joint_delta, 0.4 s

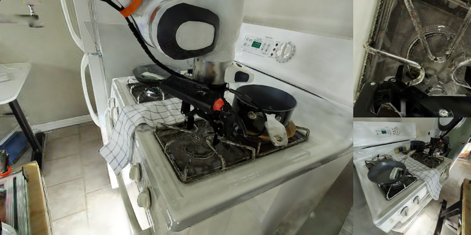R joints 18 6 -28 -128 3 134 -22, 530 -96 33, 0 0 -100, -14 99 0, 87. Camera 224 -375 348, 52 67 -53, 81 -59 4

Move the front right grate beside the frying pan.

R495502506502503499497501
